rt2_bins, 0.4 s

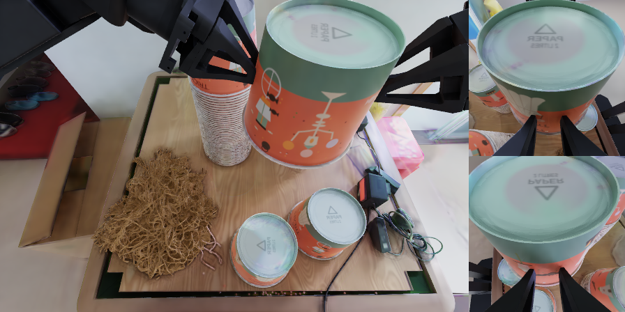R 416 -145 445, 19 80 -57, 97 -23 -1, 25. L 444 4 449, -14 -82 -56, -98 18 0, 25. Base. Camera 220 24 609, 52 0 -85, 0 -100 0

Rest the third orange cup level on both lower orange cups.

0 107 118 98 126 127 120 190 113 117 100 130 126 121 191 128 128 128
